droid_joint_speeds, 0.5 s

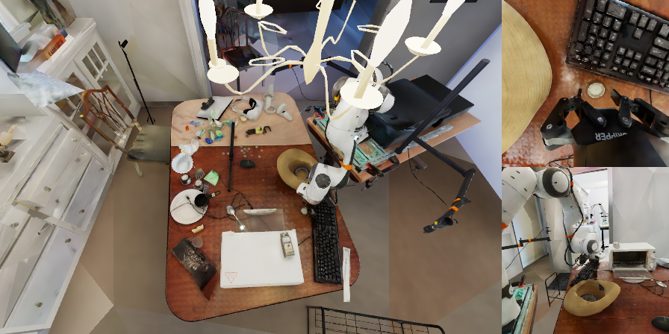R joints 20 43 9 -115 -19 157 61, 499 300 33, 0 -1 -100, 28 96 -1, 71. Camera 991 578 1195, -24 -49 -84, -90 43 0

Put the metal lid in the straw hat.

[0.02, 0.08, -0.02, 0.05, -0.01, 0.03, 0.00, 0.20]
